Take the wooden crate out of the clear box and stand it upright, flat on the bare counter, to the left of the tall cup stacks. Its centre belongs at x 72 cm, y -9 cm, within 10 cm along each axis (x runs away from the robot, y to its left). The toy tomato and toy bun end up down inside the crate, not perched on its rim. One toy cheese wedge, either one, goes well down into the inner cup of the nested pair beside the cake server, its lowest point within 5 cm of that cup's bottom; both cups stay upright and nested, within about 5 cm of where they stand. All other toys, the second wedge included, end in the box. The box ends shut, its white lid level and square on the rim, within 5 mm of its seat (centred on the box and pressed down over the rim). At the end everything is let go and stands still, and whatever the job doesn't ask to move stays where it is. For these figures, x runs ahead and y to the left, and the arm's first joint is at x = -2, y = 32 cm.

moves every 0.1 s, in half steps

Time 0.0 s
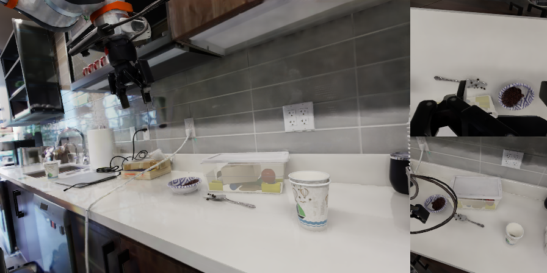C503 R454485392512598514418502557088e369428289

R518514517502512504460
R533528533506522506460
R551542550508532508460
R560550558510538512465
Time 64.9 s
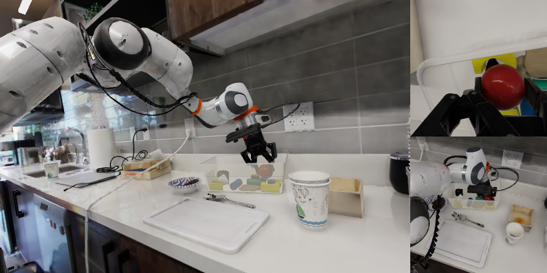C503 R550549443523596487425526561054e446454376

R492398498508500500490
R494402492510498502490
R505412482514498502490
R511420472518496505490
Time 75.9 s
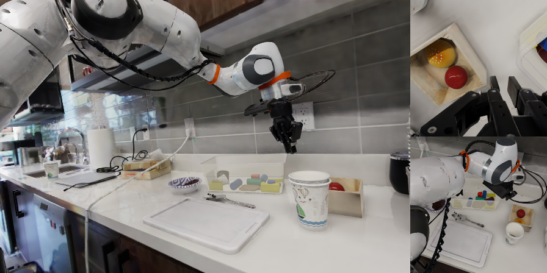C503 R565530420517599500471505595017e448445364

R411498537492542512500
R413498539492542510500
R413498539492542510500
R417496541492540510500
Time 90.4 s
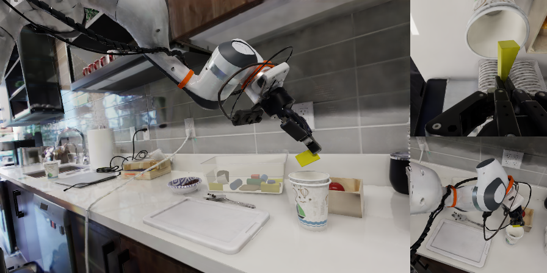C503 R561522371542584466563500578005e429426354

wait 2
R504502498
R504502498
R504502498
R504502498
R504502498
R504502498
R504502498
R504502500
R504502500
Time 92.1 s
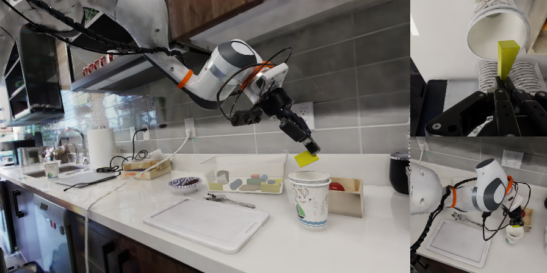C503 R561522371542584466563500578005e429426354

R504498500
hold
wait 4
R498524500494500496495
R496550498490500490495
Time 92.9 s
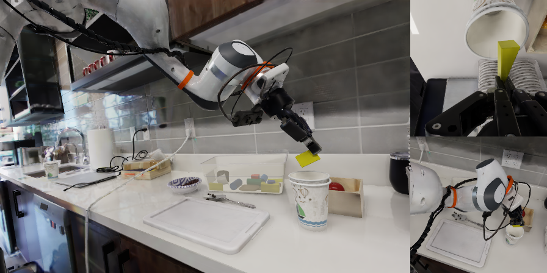C503 R561522371543584466563500578005e429426354

R494568498488500486495
R490576498488500486495
R488566496488500488495
R490542496492500492495
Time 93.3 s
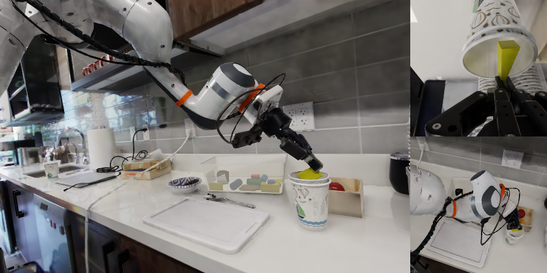C503 R562533371549578460563501578005e431430360

R490528496494500492495
R490520494496500492495
R490518492496500494495
R488520492496498494495
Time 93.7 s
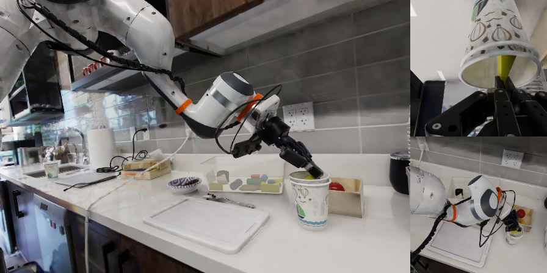C503 R562537371551575458563500577005e432432364

R488520494496498494495
R488520494496498494495
R486518494496500496495
R488514494
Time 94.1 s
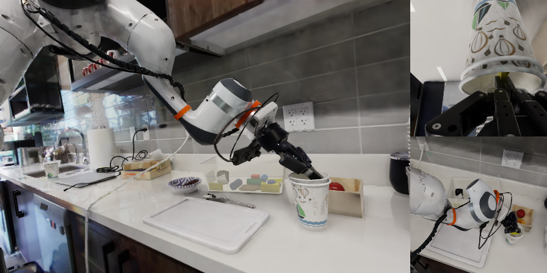C503 R562540371553573457563500578005e432433366

R488506494
R490500494
R490496494
R490496494
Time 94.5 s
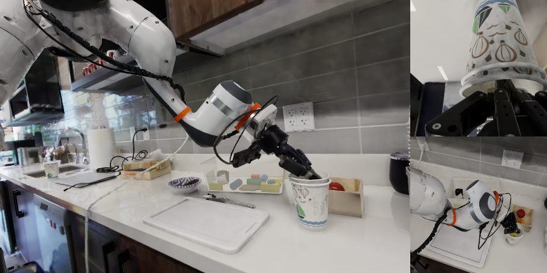C503 R561541371553572456563500577005e432434367

R490496496
R490498496
R490500498
R492500498
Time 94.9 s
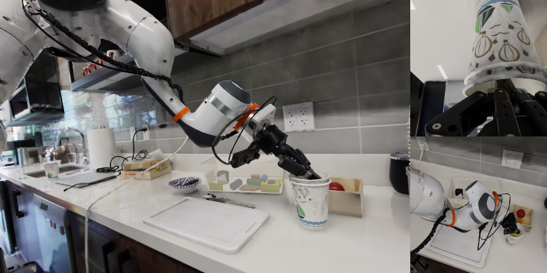C503 R561541370554572456563500578005e431434367

R496498498
hold
hold
hold
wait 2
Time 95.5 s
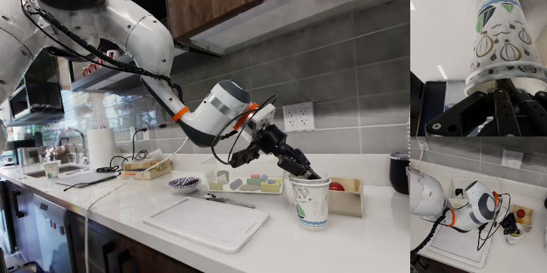C503 R560541370554572456563500578005e431433367

hold
hold
hold
hold
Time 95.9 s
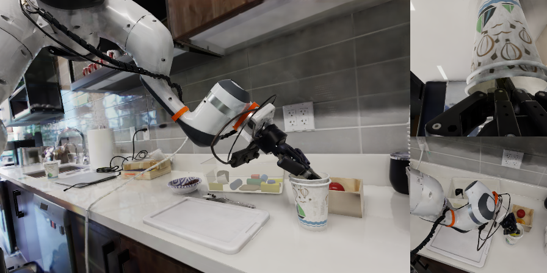C503 R560541370554572456563500578005e431433367

R500502502500500500514
R500502502500500500509
R500502502500500500508
hold
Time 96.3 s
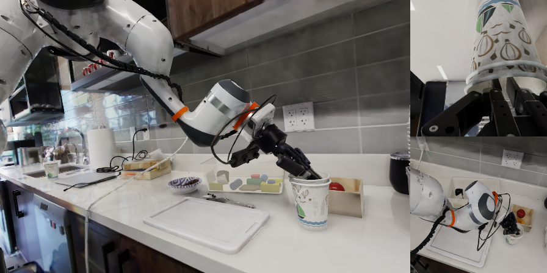C503 R560541370554572456563500578013e431433367

hold
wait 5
R498472500
R496444500
R478424499502500504526
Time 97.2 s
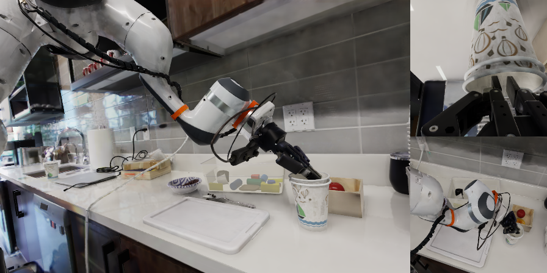C503 R560538371554572457563499578015e430432365

R460414497504500508526
R430432494509500518523
R406458487515498526514
R388482485519498533505
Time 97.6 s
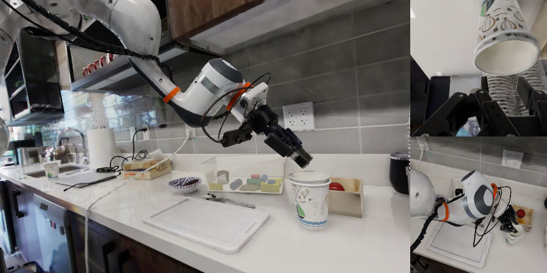C503 R554529371550577461563498578040e425425355

R380496484523498535500
R376502488523500535500
R376502492523498535500
R376502492523498535500
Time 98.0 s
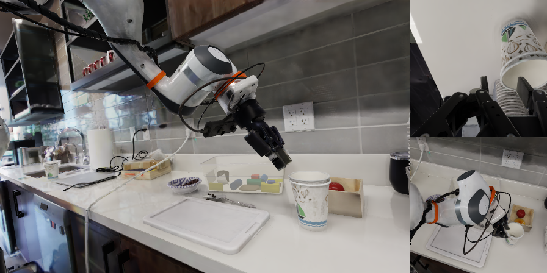C503 R539528369539587469563499577040e419418342

R376502494525498535500
R378500492525498535500
R378500494525498535500
R378500494525498535500
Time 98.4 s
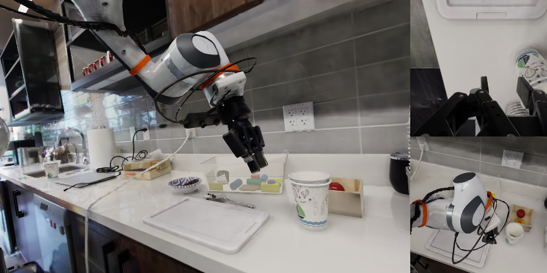C503 R524528367526594479564499577040e414415328

R380500494525498535500
R410500497519496527500
R416500497519496525500
R424502498517498523500
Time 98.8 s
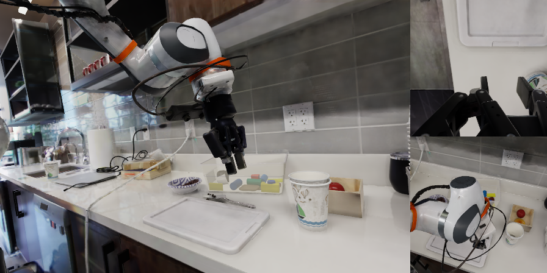C503 R512528367516598488563499577040e409415316

R426504496515498522500
R444504494511498518500
R450504492512498516500
R456504493510500516500
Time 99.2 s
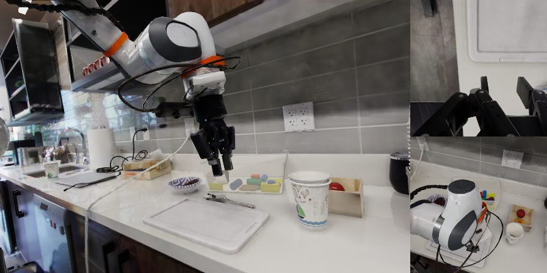C503 R505528367510599494563499578040e406416309

R460504493510500516500
R464504493508500514500
R466504493508500514500
R468504493508500514500
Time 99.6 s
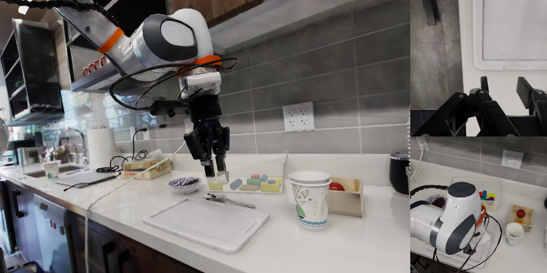C503 R501528367506600497563499578040e405417306

R468504493508500514500
R470504493508500512500
R476504493506498512500
R482504493504498510500
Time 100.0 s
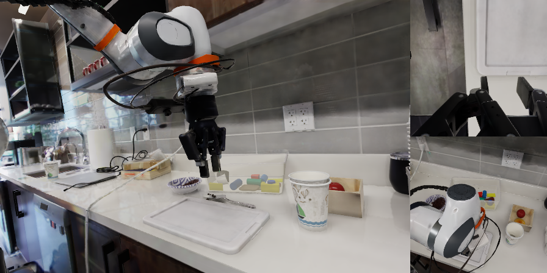C503 R498528366504600499563498578040e404417303

R488504494502500508500
R490506494502500508500
R490506494502500508500
R492506494502500508500
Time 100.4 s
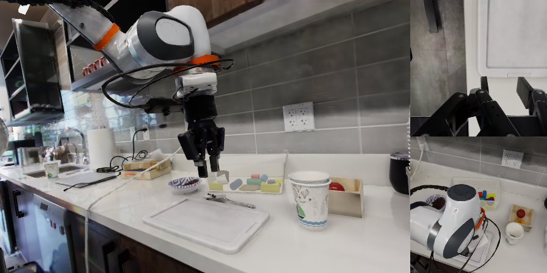C503 R497528366502600500563499578040e404417303

R494504494502500506500
R498504494
hold
hold
